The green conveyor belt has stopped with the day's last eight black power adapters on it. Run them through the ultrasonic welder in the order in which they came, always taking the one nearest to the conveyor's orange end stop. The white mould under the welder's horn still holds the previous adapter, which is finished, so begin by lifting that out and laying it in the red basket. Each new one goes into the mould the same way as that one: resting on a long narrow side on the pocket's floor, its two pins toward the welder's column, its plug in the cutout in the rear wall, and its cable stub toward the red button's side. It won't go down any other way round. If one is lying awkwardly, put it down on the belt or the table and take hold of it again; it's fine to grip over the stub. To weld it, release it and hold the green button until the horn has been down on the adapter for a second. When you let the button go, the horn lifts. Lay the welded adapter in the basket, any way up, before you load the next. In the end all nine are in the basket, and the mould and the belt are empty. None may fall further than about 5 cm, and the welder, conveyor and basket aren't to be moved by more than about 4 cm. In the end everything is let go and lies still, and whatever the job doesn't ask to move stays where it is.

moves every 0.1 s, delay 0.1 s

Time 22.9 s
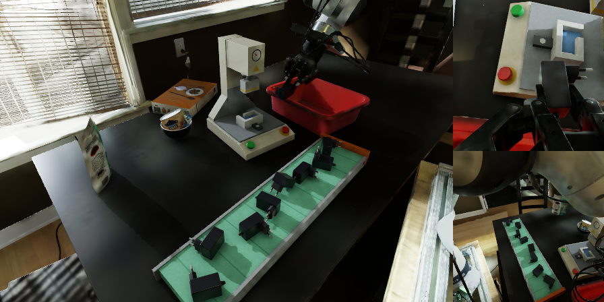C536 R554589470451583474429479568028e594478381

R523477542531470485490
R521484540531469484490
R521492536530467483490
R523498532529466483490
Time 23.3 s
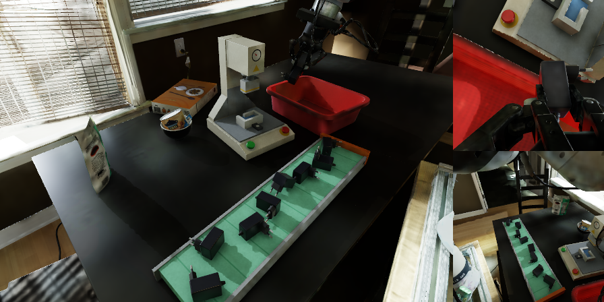C536 R559583480467594490412473540028e594474377

R524507528527465483490
R525513526526464483490
R525521526524464483490
R525526527524463483490
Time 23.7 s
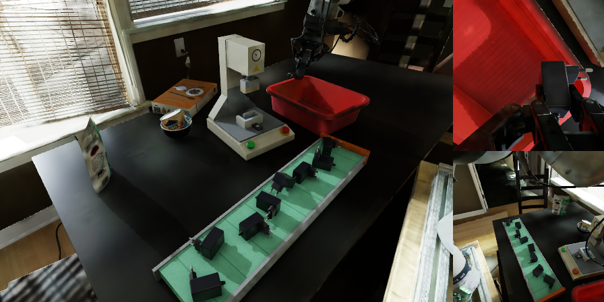C536 R568586490484598512401484495028e592472375

R523535529523462482490
R521543532522462482490
R517550534519465484490
R515555536517468486490
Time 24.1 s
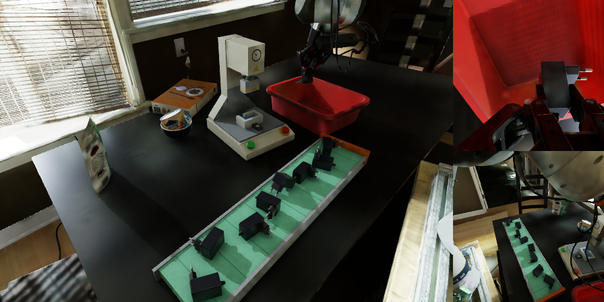C536 R575595495492596528407503464028e592475378

R513552534512476490490
R511548531509482493490
R507541528505488496490
R504536528503492498490
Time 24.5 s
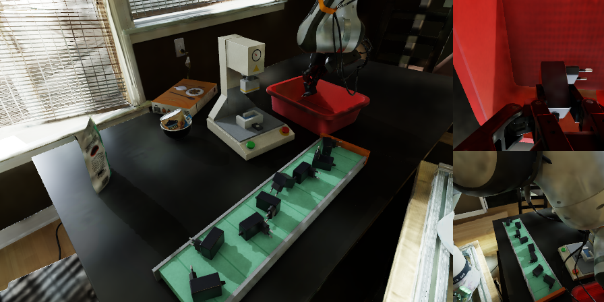C536 R581609500495593536416516448028e593482384

R502533528502495499490
R501532528502496500490
R500530526502497500490
R499529524502497501490
